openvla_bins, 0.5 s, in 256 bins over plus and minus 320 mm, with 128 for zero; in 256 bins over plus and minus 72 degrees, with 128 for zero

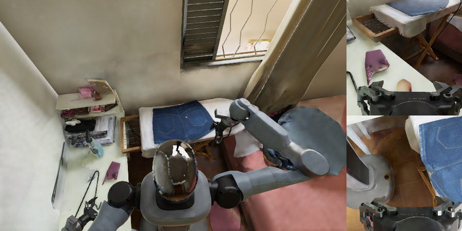R 221 132 1112, -32 56 76, 5 -80 60, 103. L -404 508 1098, 41 -23 88, 85 44 -28, 103. Camera 1485, 0 -55 -83

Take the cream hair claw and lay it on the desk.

128 128 128 128 128 128 254 128 128 127 128 128 128 255
